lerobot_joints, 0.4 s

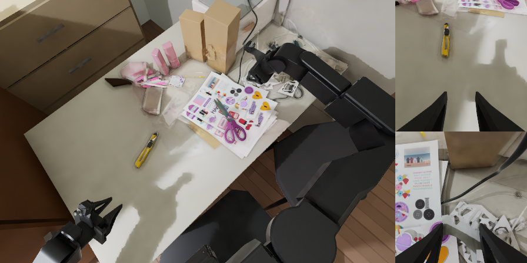R joints -81 83 77 -84 -89 14 63, 552 -523 63, 49 11 -86, 25 -97 2, 48. L joints 76 -64 -72 124 89 -9 -46, 469 129 97, 30 -73 -61, -93 -37 0, 38. Torso joints 220. Base. Camera 260 -96 722, 34 -17 -92, -62 -78 -9
{"right_j1.pos": -81.1, "right_j2.pos": 83.3, "right_j3.pos": 77.3, "right_j4.pos": -84.1, "right_j5.pos": -88.6, "right_j6.pos": 13.9, "right_j7.pos": 63.3, "right_grip.pos": 48, "left_j1.pos": 75.8, "left_j2.pos": -64.4, "left_j3.pos": -71.8, "left_j4.pos": 124.3, "left_j5.pos": 89.2, "left_j6.pos": -9.2, "left_j7.pos": -45.9, "left_grip.pos": 38, "t1.pos": 220.0, "forward.pos": 0.0, "left.pos": 0.0, "turn_left.pos": 0.0}

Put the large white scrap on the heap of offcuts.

{"right_j1.pos": -80.2, "right_j2.pos": 85.4, "right_j3.pos": 77.3, "right_j4.pos": -83.0, "right_j5.pos": -89.2, "right_j6.pos": 9.7, "right_j7.pos": 61.7, "right_grip.pos": 42, "left_j1.pos": 75.8, "left_j2.pos": -64.4, "left_j3.pos": -71.8, "left_j4.pos": 124.3, "left_j5.pos": 89.2, "left_j6.pos": -9.2, "left_j7.pos": -45.9, "left_grip.pos": 38, "t1.pos": 220.0, "forward.pos": 0.0, "left.pos": 0.0, "turn_left.pos": 0.0}
